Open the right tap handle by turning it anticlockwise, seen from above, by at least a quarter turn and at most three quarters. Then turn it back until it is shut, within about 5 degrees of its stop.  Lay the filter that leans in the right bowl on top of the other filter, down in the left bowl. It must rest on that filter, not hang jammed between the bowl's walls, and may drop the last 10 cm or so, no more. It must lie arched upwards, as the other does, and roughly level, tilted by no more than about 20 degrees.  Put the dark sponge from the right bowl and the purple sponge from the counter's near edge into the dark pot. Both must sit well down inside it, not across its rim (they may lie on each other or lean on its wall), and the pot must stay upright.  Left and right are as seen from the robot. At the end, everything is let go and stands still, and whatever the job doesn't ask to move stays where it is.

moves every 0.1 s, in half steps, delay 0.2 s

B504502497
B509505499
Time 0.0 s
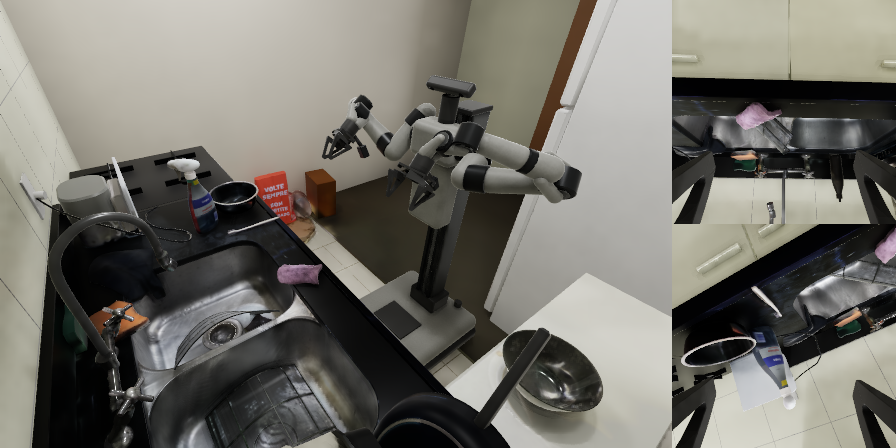C534 R493610508438566457524464410089e530603617 L545618447450580467557502418089e650600442

B513507499
B516509499
B517510499
B517510500
B517510500
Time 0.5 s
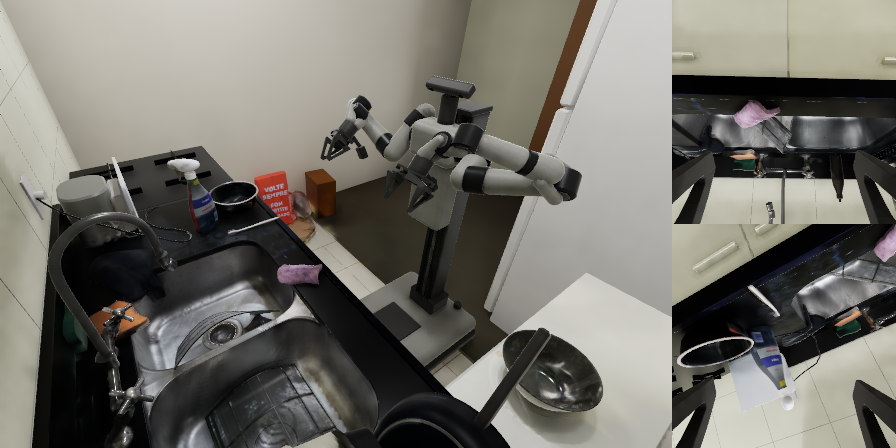C534 R492610505438566457524464410089e529603614 L543618444450580467557502418089e648600439

B517510500
B517510500
B517509499
B517509499
B517509499
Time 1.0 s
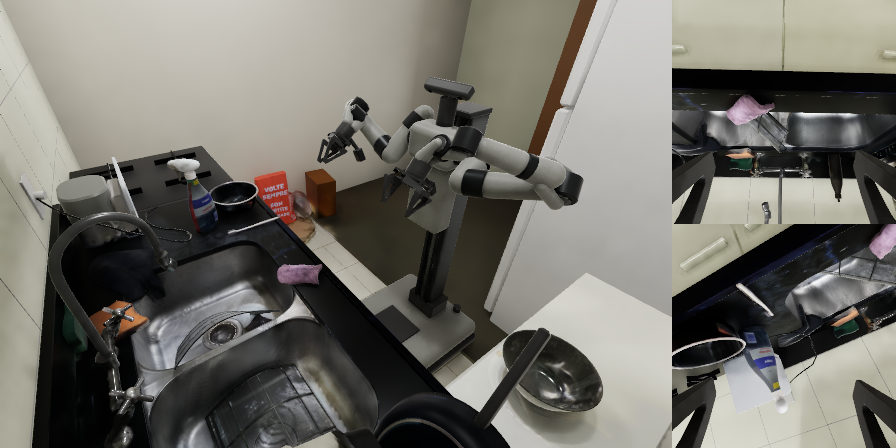C534 R489610500438566457524464410089e526603609 L540618438450580467557502418089e645600434

B517510500
B517510500
B517510500
B517510500
B517510499
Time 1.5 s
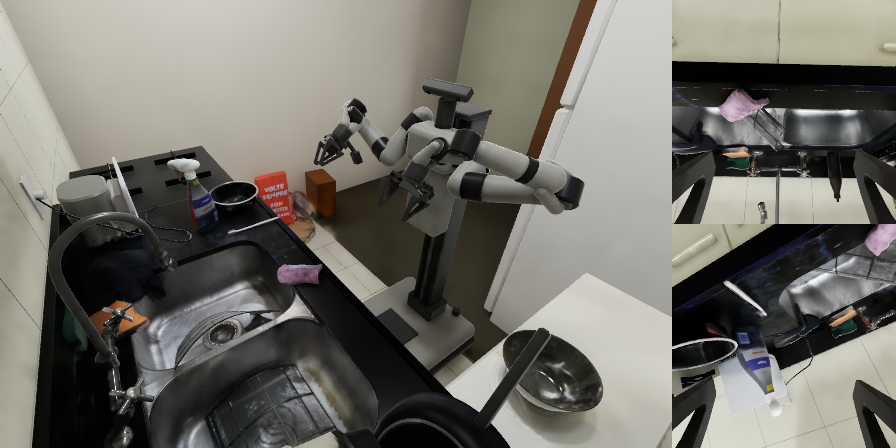C534 R486610494438566457524464410089e524603603 L537618433450580467557502418089e643600428

B517510499
B517510499
B517510500
B517510500
B517509500
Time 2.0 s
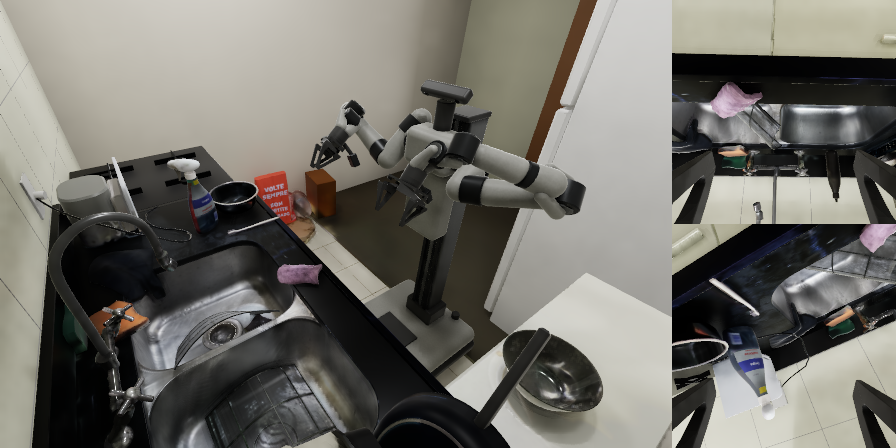C534 R483610489438566457524464410089e521603598 L535618427450580467557502418089e640600422

B517509499
B517509499
B516510500
B517510500
B517510499
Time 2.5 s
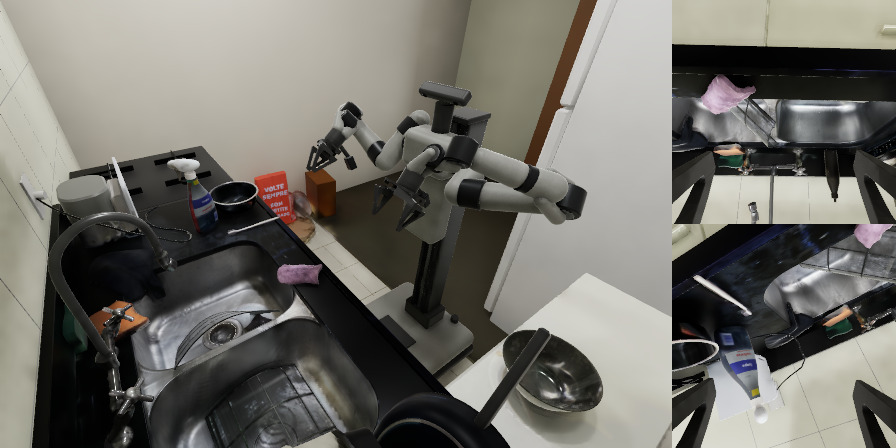C534 R481610484438566457523464410089e518603592 L532618422450580467557502418089e637600417

B517510499
B517510500
B517510500
B517510500
B517509499
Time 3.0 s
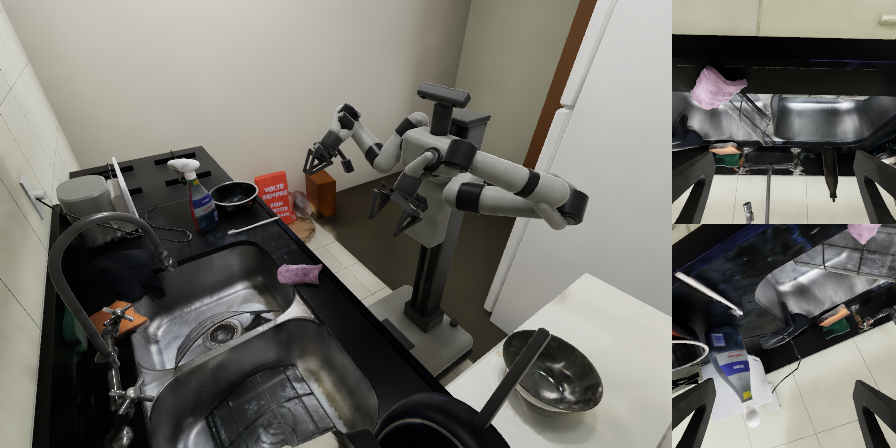C534 R478610478438566457523464410089e516603587 L529618416450580467557502418089e634600411

B517509499
B517509499
B517510500
B517510500
B517510499
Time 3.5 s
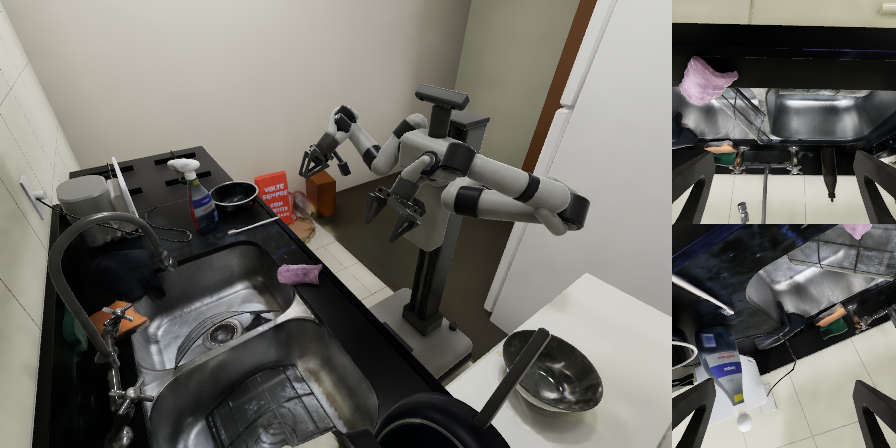C534 R475610473438566457523464410089e513603581 L526618411450580467557502418089e631600406

B517510500
B517510500
B517510499
B517510499
B517510500
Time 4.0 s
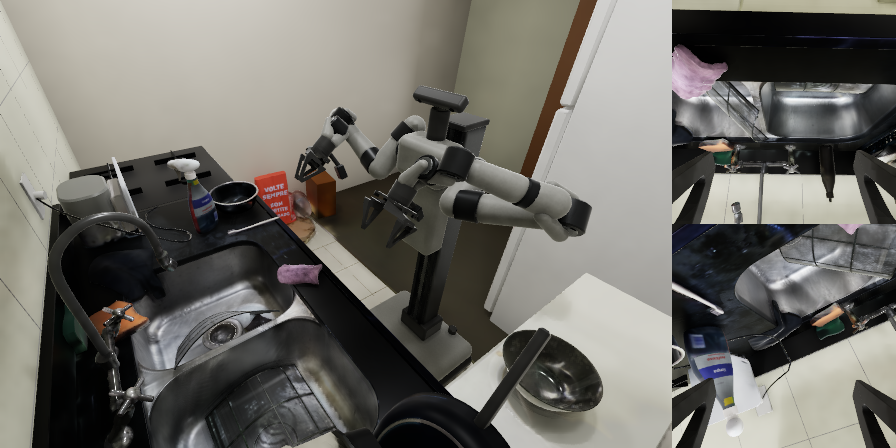C534 R473610468438566458523464410089e511603576 L524618406450580467557502418089e629600401

B517510500
B517510500
B517509499
B517509499
B517509499
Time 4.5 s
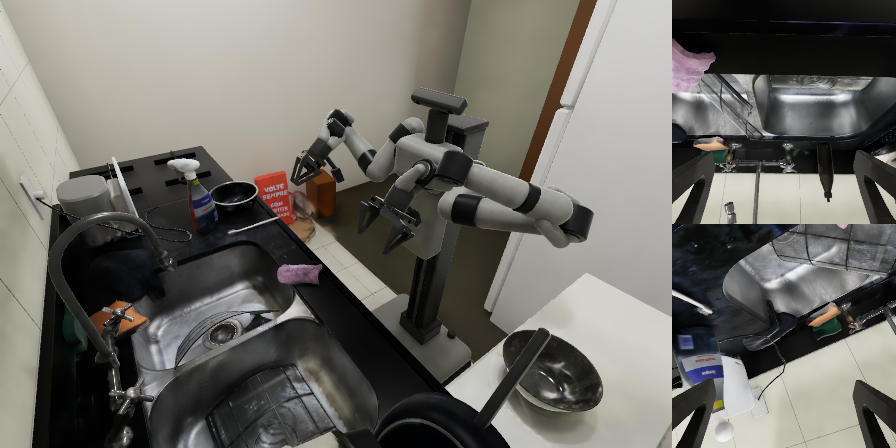C534 R470610462438566458523464410089e508603570 L521618400450580467556502417089e626600394

B517510500
B517510500
B517510499
B517510499
B516510500
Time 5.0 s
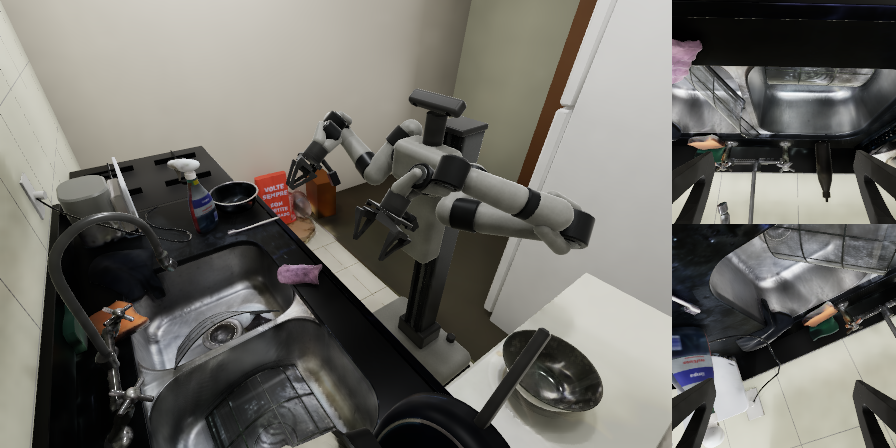C534 R467610457437566458523464410089e505603566 L518618395450580467556502417089e623600389

B516510500
B517510500
B517509499
B517509499
B517509500
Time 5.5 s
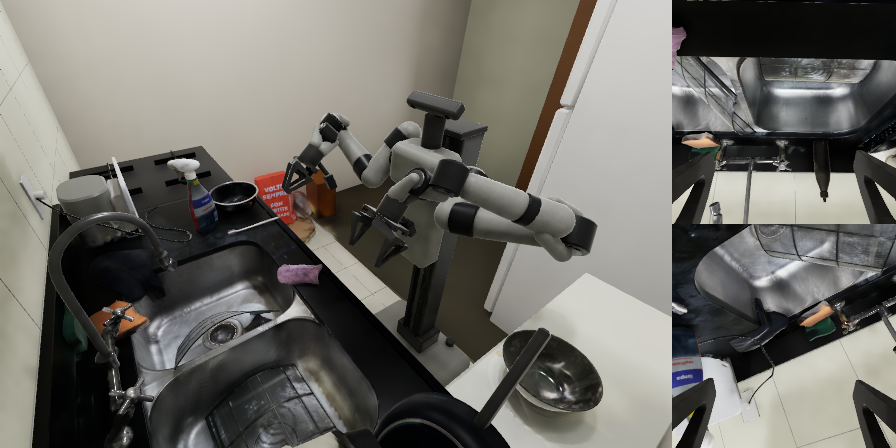C534 R464610451437566458523464410089e503603560 L515618389450580468556502417089e620600383

B517510500
B517510499
B517510499
B517510500
B517510500
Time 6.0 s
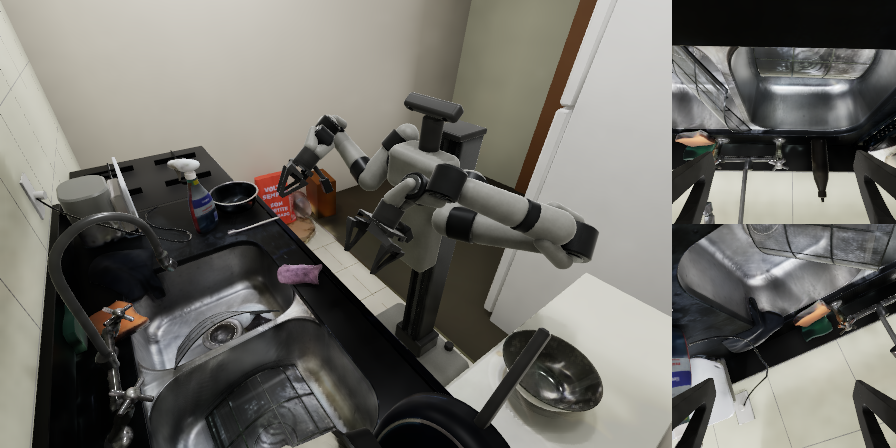C534 R461610446437566458523464410089e500603554 L512618384450580468556502417089e617600378

B517510499
B517510499
B517510500
B517510500
B517509500
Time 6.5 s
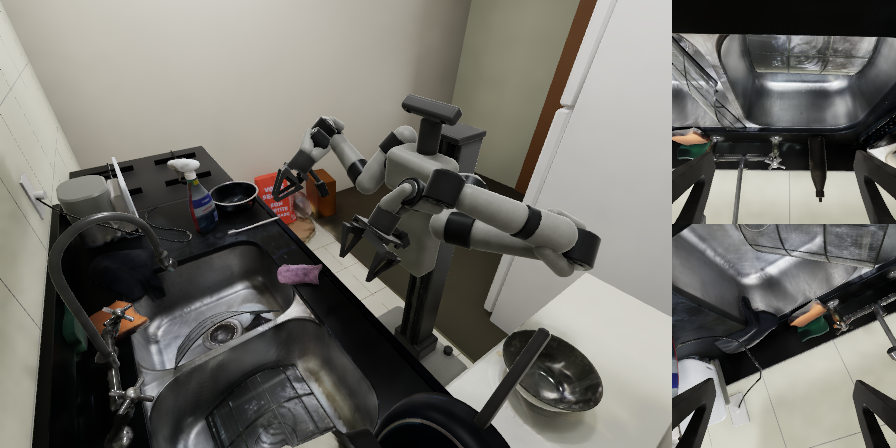C534 R459610441437566458523464410089e498603549 L510618379450580468556502417089e615600372

B517509499
B517509499
B517510499
B517510500
B517510500
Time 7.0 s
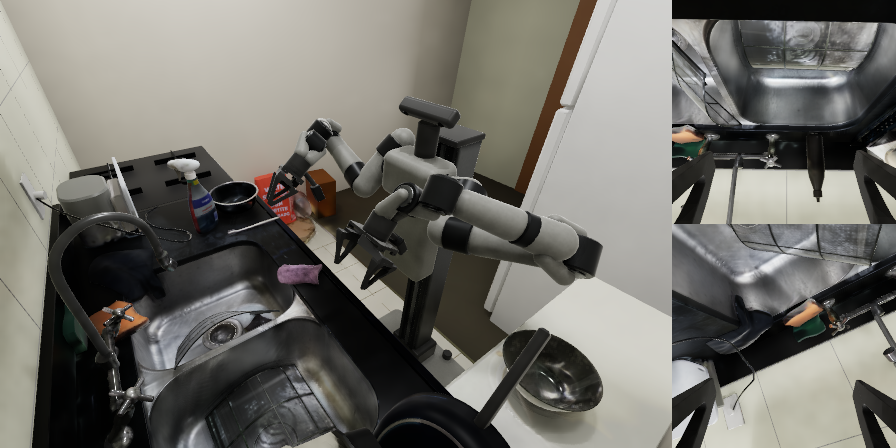C534 R456610435437566458523464410089e495603543 L506618373450580468556502417089e611600366

B517510500
B517510500
B517510499
B517510499
B517510499
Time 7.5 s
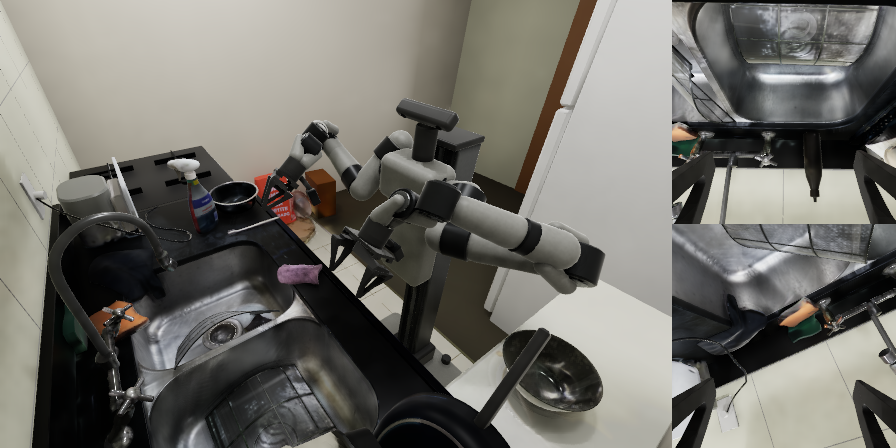C534 R453610429437566458522464410089e492603538 L504618367450580468556502417089e608600361

B517510500
B517509500
B517509500
B517509499
B516510499
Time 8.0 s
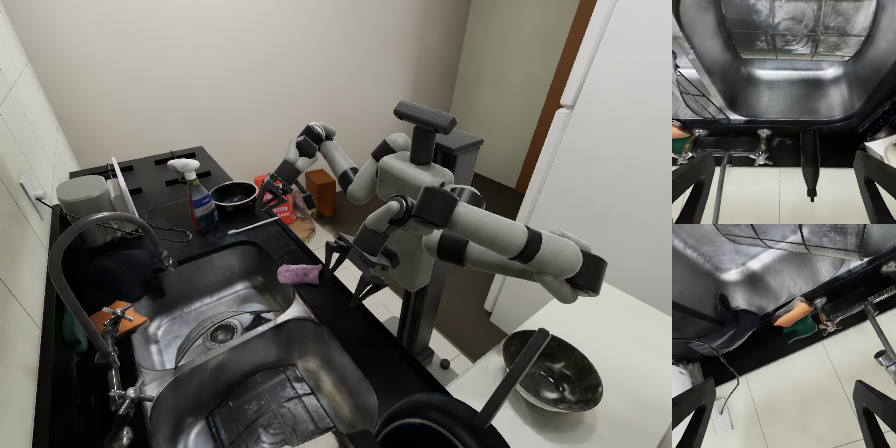C534 R450610424437566458522464410089e489603532 L501618362450580468556502417089e606600355

B516510500
B517510500
B517510500
B517510499
B517510499
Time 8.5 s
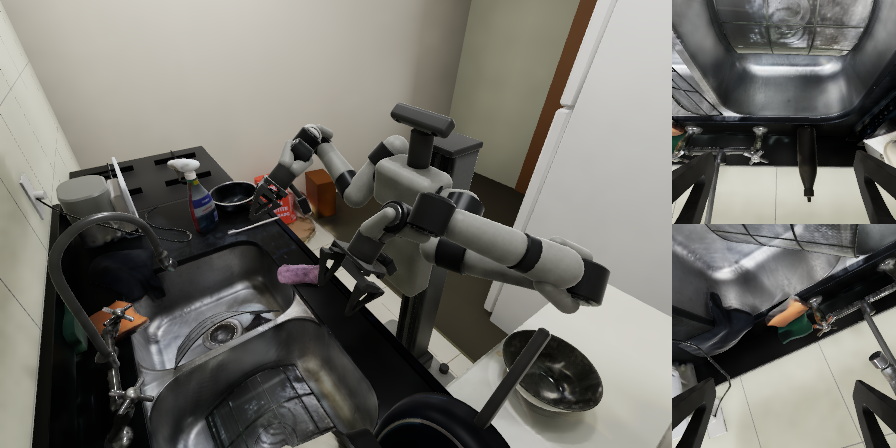C534 R447610419437566458522464410089e487603527 L498618356449580468556502417089e603600350

B517510499
B517510500
B517510500
B513507500
B508504500
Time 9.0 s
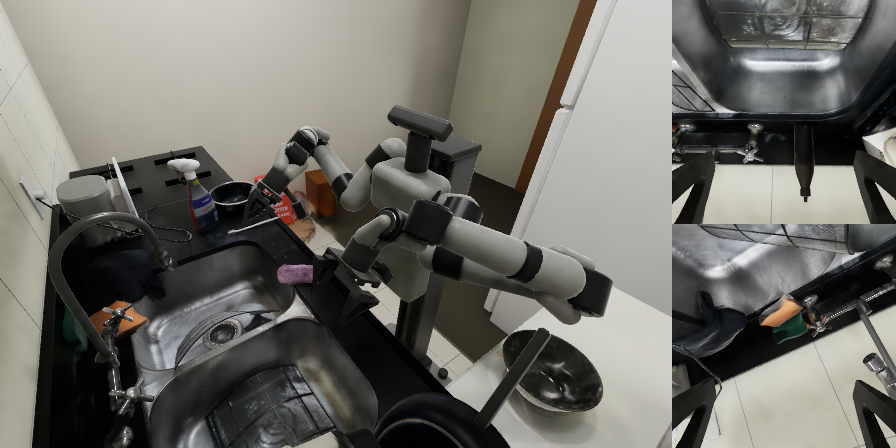C534 R445610413437566458522464410089e484603522 L495618351449580468556502417089e600600344

hold
hold
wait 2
R471518471507490514492
R444536444513480528492
R437552428517474533487
